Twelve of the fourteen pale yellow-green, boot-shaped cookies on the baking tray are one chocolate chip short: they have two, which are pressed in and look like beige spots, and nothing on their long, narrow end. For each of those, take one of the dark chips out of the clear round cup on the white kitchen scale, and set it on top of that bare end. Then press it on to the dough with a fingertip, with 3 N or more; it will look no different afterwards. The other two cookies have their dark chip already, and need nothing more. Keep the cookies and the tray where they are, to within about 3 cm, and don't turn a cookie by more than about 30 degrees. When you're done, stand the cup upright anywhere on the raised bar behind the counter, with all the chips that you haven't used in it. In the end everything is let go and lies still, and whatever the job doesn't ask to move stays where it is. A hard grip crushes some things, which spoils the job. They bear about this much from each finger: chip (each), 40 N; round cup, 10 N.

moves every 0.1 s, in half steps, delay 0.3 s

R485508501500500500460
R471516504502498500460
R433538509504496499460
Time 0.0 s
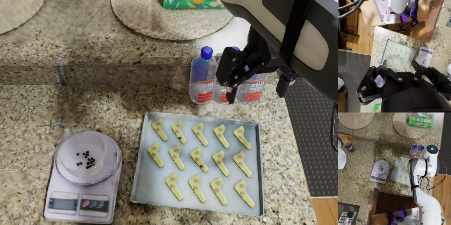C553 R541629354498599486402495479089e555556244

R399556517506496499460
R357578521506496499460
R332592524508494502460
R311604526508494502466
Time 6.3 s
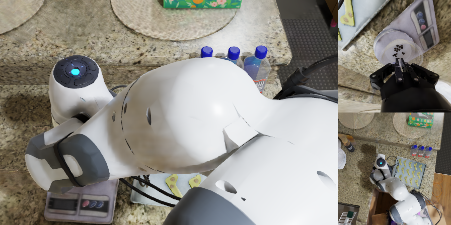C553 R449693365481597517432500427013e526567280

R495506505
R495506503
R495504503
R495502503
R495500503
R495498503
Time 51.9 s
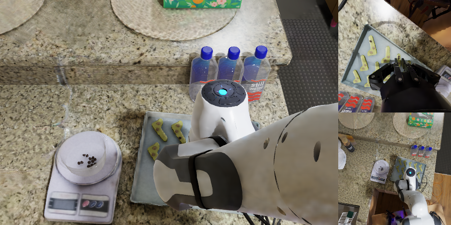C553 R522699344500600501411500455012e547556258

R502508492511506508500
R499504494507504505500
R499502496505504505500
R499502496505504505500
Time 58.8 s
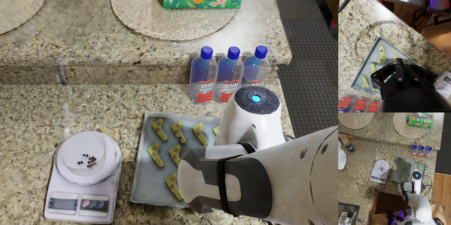C553 R534699339498600499412498453006e551556254

R508502522
R508502522
R508504520
R507504514
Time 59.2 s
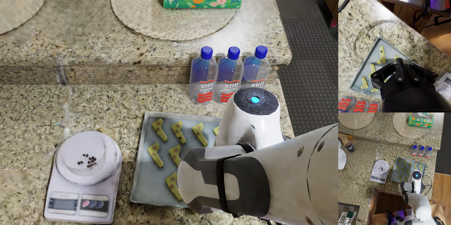C553 R534700339498600499412498453006e550556255

R507504507
R504502503
hold
hold
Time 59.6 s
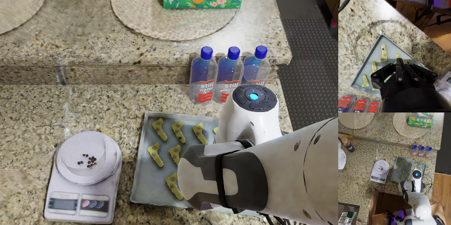C553 R534700342500600500412500452006e550556256

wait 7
R498500498
R496504497
R496504497
R497504495
R497504495
R497504495
R497504495
R497504495
R497504495
R497504495
R497504495
R496502497
hold
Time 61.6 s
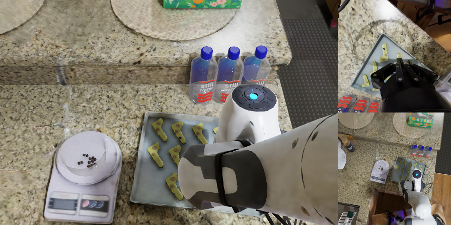C553 R535701342500600500412500452006e550556257

hold
R498498500500502500516
R500498500500502500516
R500496500500502500515
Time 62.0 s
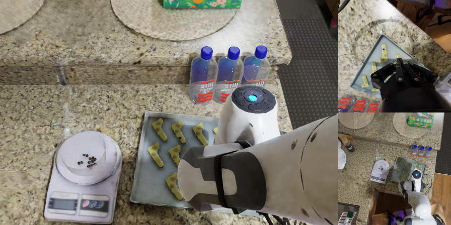C553 R534701342500600500413500451006e550556257

R500494500500502500505
R500490500
R500488500
R500488500
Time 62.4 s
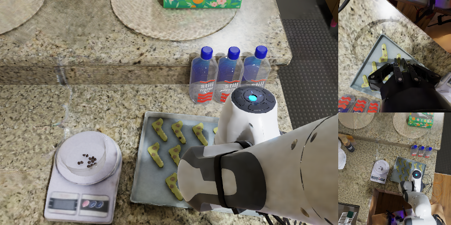C553 R534701342500600500413500451022e550556257

R500490500
R500490498
R500492498
R500494498
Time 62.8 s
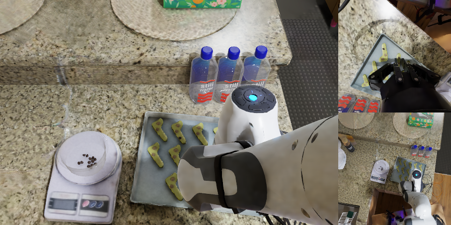C553 R534700342500600500413500451020e550556257

R501494496
R501496496
hold
hold
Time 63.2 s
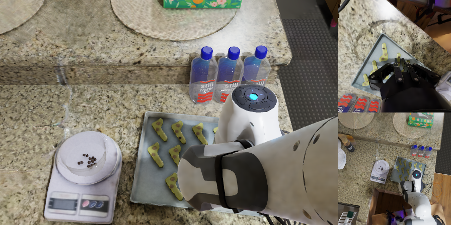C553 R534700342500600500412500452020e550556256

hold
hold
hold
R502502498500498498479
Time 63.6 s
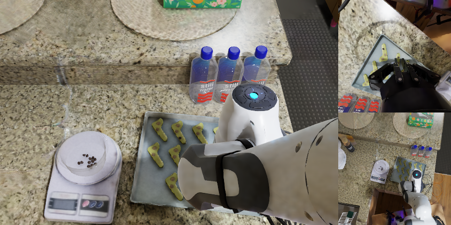C553 R534699342500600500412500452020e550556256

R505502495500500498479
R508502491500500500482
R511502486500500500492
R511504488
R510508492
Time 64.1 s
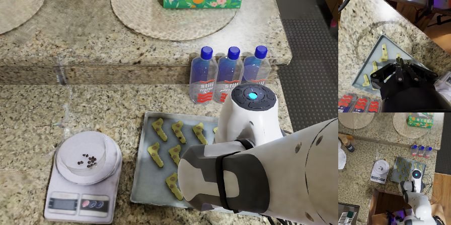C553 R534699341500600500412500452000e550556255

R509510496
R508512500
R508514500
R506518499
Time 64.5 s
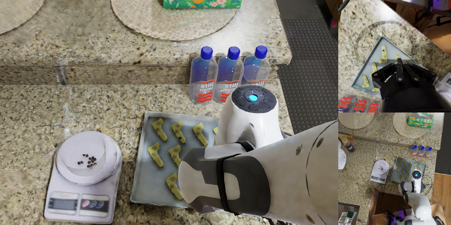C553 R535700340500600499412500452000e550556255

R506524499
R506528499
R506526501
R505522503
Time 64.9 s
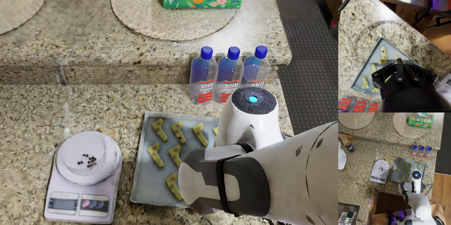C553 R535701339501600499412500452000e550556255

R505522503
R505522503
R505522503
R505522503
R506522501
R506522501
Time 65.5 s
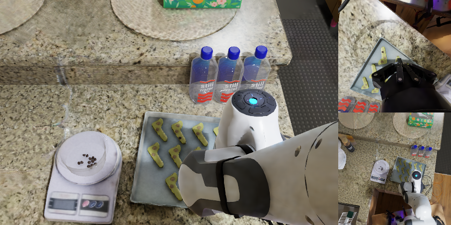C553 R535701339501600499412500452000e550556255

R506522501
R506522499
R506522499
R506522499
R506522499
R506508499
R506494499
R506478499
R506464499
R500464502
R495470505
R467478514500498500500
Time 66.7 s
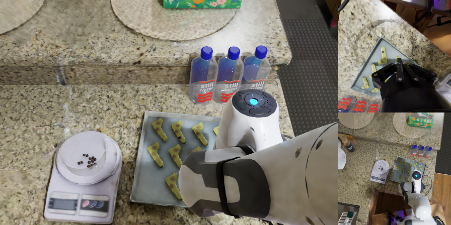C553 R535700339500600500412500452000e550556254

R441486521
R421490527498496500500
R412494531498494500500
R434504526
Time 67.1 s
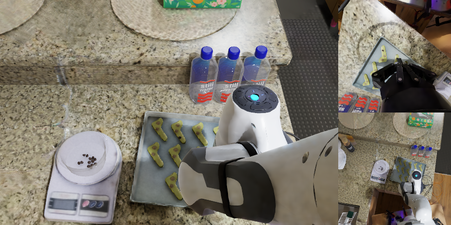C553 R532697340500600501413501451000e551556253

R457510520
R477514514
R485514511
R486510509
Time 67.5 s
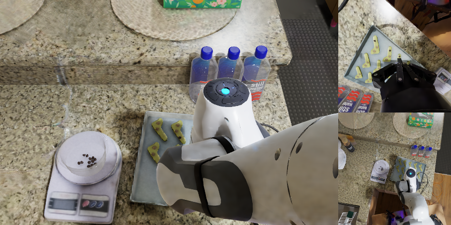C553 R523696343501600502414502448000e549556255

R485506511
R485502511
R485500513
R485500513
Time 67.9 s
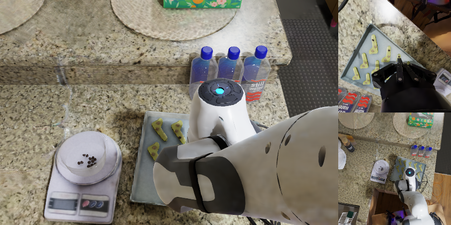C553 R523698343502600500414502448000e548556257

R485500511
R488500510
R491502506
R495502505
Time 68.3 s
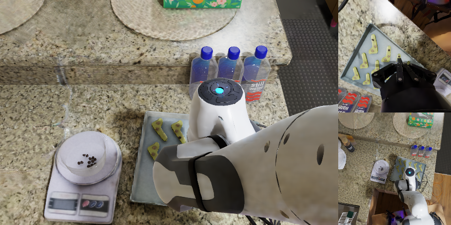C553 R522698343501600500414501449000e547556258

hold
hold
hold
hold
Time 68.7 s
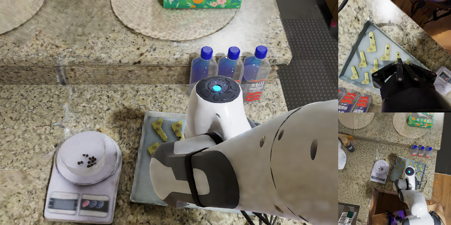C553 R521698344501600500414500449000e547556259

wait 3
R508502489
R514504482
R520506473
R523508468
R518504471
R513498476
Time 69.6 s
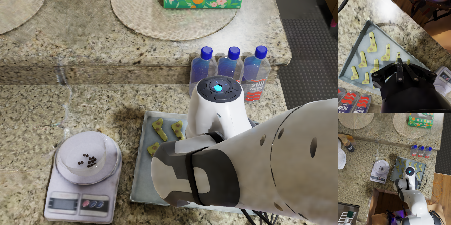C553 R522699344501600499414500449000e547556259

R509494484
R507494485
R507494487
R507494487
